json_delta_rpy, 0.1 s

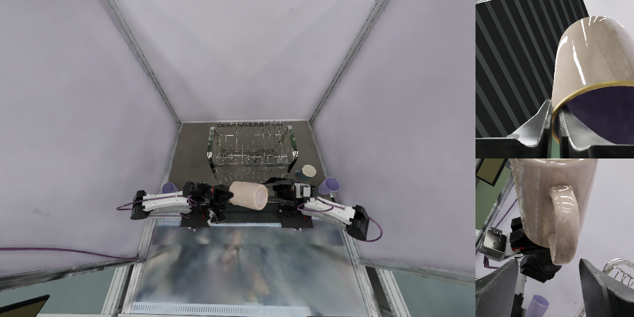R 11 -81 376, -32 73 61, 88 -1 48, 54. L -24 55 442, -49 -71 51, 38 -70 -61, 5. Camera -165 14 960, 50 3 -87, 1 -100 -3

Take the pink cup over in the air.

{"right": {"position": {"x": -0.5, "y": -0.8, "z": 1.2}, "rotation": {"roll": 0.3, "pitch": -0.1, "yaw": -0.1}, "grip": 0.58}, "left": {"position": {"x": 0.6, "y": 0.8, "z": 1.0}, "rotation": {"roll": -0.1, "pitch": 0.7, "yaw": -1.1}, "grip": 0.00}}
